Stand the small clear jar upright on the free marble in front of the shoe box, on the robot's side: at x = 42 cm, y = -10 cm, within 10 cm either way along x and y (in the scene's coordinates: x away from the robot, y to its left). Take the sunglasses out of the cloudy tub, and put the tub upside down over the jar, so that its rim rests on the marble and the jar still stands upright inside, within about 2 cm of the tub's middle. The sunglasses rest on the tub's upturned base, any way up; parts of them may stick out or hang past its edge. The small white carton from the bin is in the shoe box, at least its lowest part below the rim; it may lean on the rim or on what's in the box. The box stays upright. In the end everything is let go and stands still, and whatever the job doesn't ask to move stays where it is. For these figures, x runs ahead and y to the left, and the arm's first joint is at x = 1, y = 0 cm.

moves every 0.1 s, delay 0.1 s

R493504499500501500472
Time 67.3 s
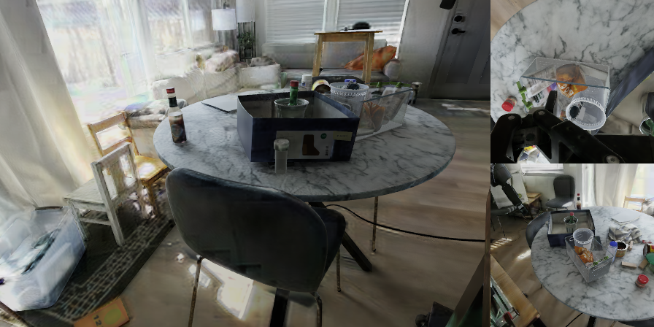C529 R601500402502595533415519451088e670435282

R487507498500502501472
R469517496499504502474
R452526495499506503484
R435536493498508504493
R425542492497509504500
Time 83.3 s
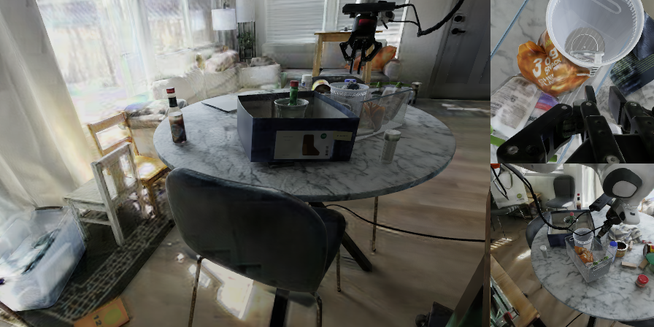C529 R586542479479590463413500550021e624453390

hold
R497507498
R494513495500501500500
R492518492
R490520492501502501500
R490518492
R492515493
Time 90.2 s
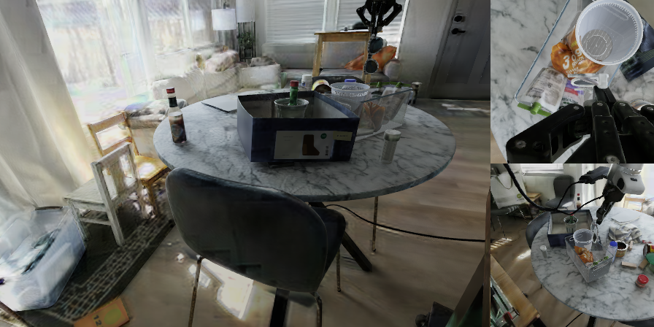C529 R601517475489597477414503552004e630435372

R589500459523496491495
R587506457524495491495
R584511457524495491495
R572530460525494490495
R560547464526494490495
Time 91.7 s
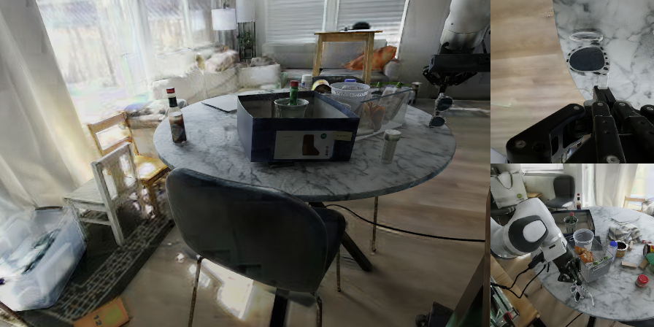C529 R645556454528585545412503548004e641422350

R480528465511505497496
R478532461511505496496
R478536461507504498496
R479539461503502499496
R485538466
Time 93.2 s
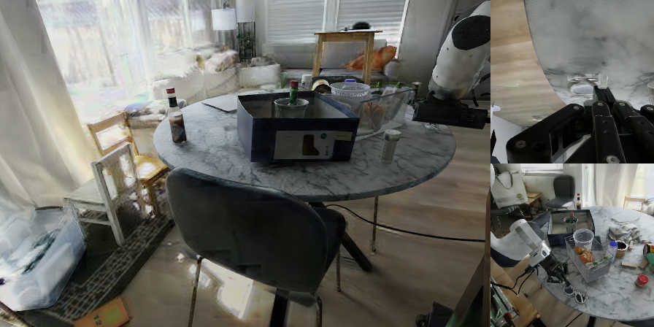C529 R636575441535575556416500554004e633426359

R497509486497500501522
R499505490498500501521
R500499497499500501512
R500496501
R500495502
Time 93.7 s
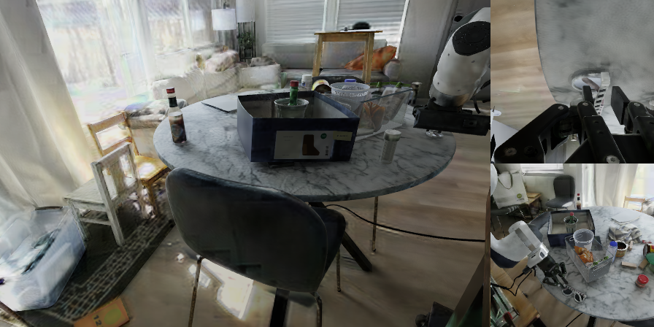C529 R635579437535577554415501553026e632426360

R501495503
R501494503
R500495503
R500496502
R500498501
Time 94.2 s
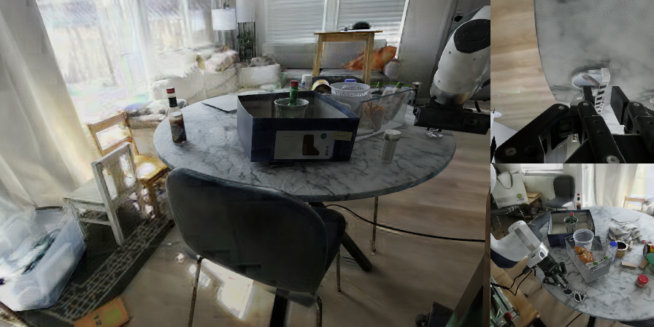C529 R635578437534577554416500554026e633426359

hold
hold
hold
hold
hold
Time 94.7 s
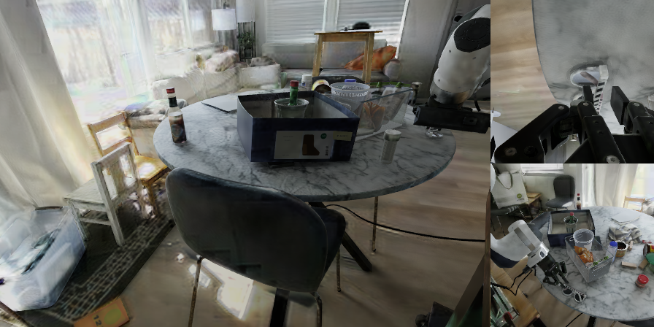C529 R635578437534577554415500553026e633425359

R499492496
R497484493
R487466491500503501513
R478451488499506502513
R460442495499511504511
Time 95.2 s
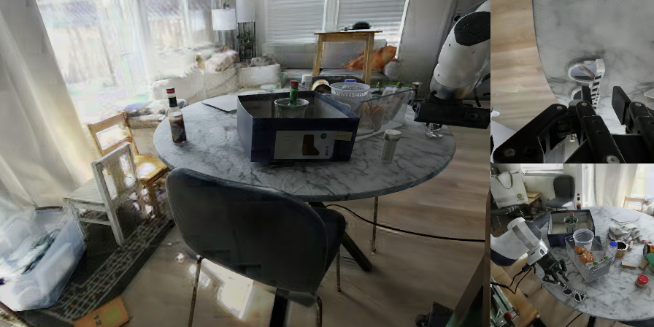C529 R633572437535577553416501555037e634423353

R446438501499514506500
R435441507499518507500
R432446512498520505500
R428456516497522505500
R425464519496522505500
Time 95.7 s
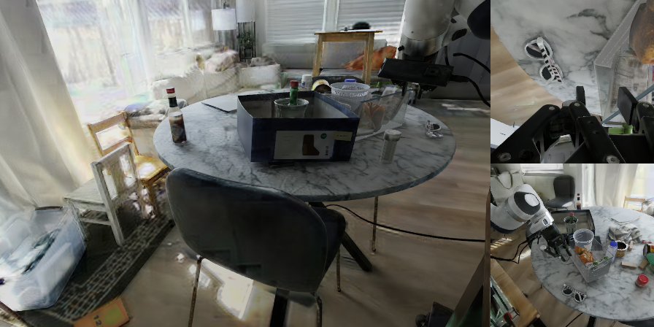C529 R609549442535582545429491570039e634419340

R429476519495521504500
R434487518494519503500
R448499514493516502500
R461506510493513501500
R476511504494509499500
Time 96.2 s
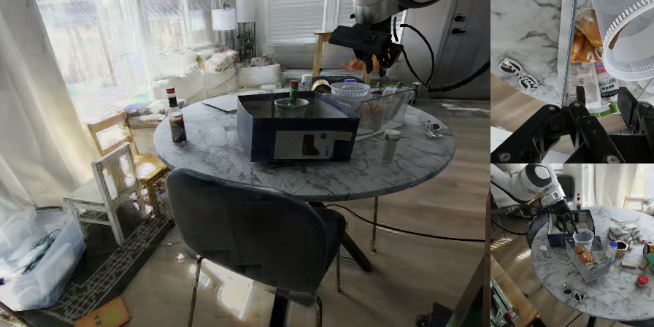C529 R587538449536586537445487582039e629421344

R487511499495507498500
R493511495496505498500
R495510492496505498500
R496509491496505498500
R496508491496505498500
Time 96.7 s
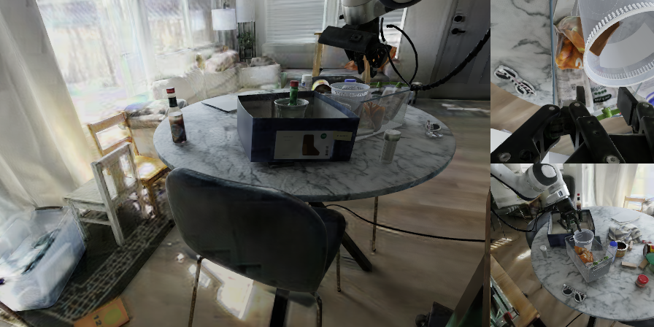C529 R584539451537586535447488584039e625423348

R496507493497504498500
R497506495498503499500
R499504498
hold
hold
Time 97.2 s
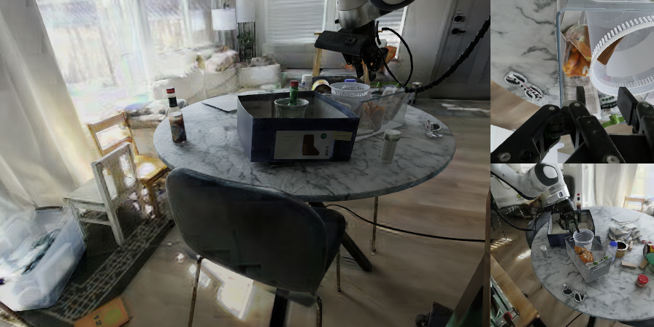C529 R583541449539586531449492586039e624423349

R501498500
R501498500
R501498500
hold
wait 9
R502501499
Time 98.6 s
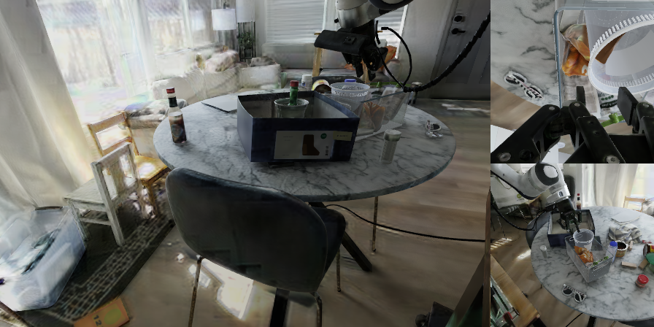C529 R583540449539586532450491586039e624423349

R502501499
R501501499
R501501498
R501501498
R501507499
R501512500
R500521501
R499528503
R497531505
R496531507
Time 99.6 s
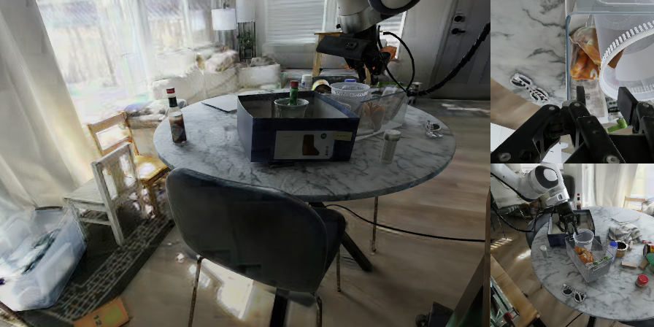C529 R585545447540587529451494587039e623424351

R495528509502498501500
R495524509503497501500
R495517509503497501500
R495512509503497501500
R495508509503498501461
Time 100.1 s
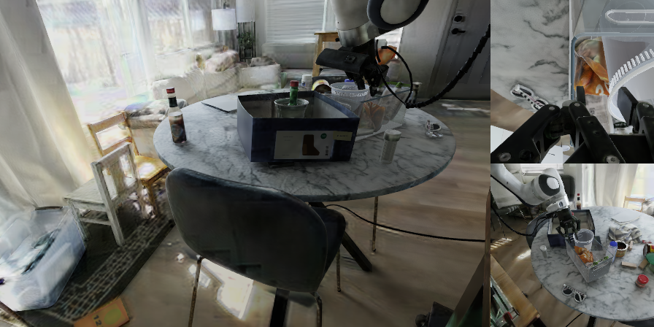C529 R585552446541587528451495587039e622425354

R494506509503498501461
R494506509503498501464
R494506509503498501473
R495506508502498501482
R497505506502499500491
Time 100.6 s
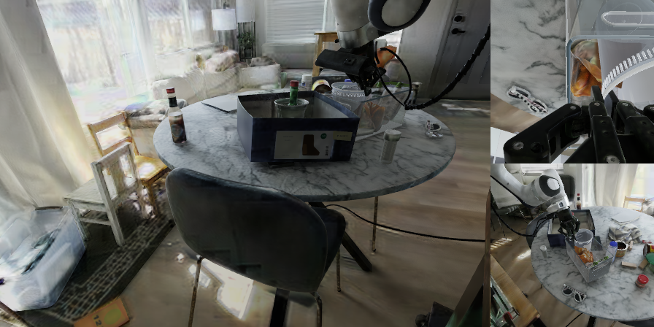C529 R584552448540587531450493586005e621426354

R498505504501499500495
R498505502500500500495
R498505501500500500495
R498505501
R498504501
R498505500
R499505500
R499505500
R499505500
R499505500
R499505500
R499505500
R499505500
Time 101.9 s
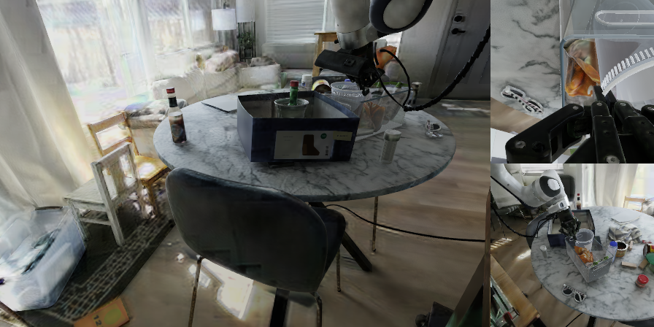C529 R584552449539586532449491586005e622426354

R499505500
R499505500
R499497499
R499490498
R500476498
R500462497
R500440497
R501421495
R502411492
R502411489497500499495
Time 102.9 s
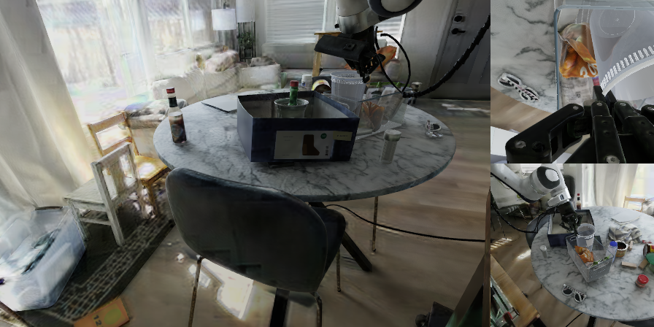C529 R583537452539586534449489585005e625423349

R509426482494500502495
R515441476492500505495
R530463468488499512495
R544478461485499517495
R562488451481499525495
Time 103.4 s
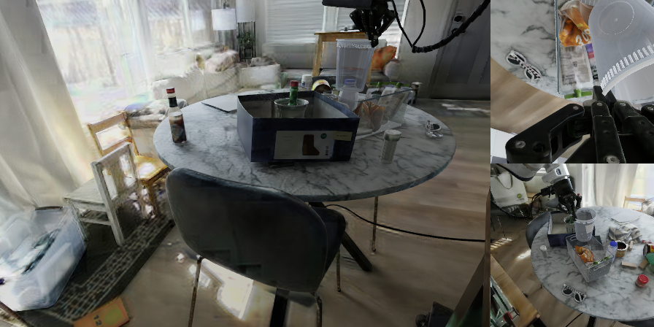C529 R588518448531591528451491587005e634419336

R571492444480498531495
R572496440480497536495
R568500438481497538495
R554514441481497540495
R542527445480497541495
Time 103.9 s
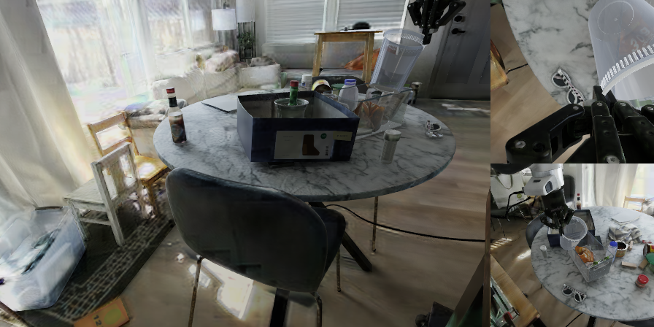C529 R618520434494600502456495590005e649418324

R526546453479496541495
R514558462479496540495
R505568472479496540495
R501573481480496537495
R498554493486496526495
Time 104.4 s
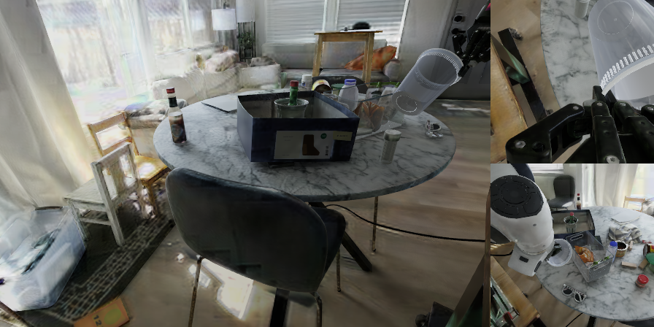C529 R629542418446581478459497591005e651420334

R499552502488496522495
R497550504488496523495
R495548505491496521495
R497550507494497516495
R493540508497497512495
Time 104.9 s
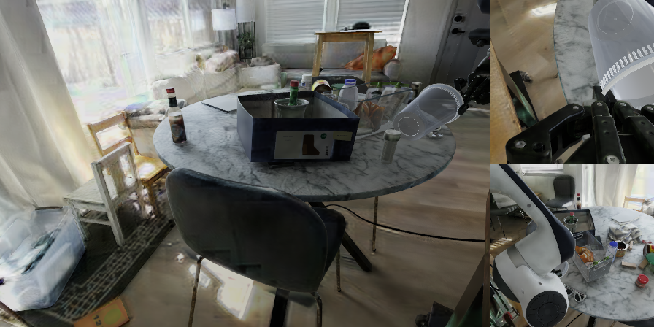C529 R633564415433566467458503591005e636429365

R487527510499498510495
R484512511501499510495
R484505511502500509495
R485500510503500508495
R485498509503501507495
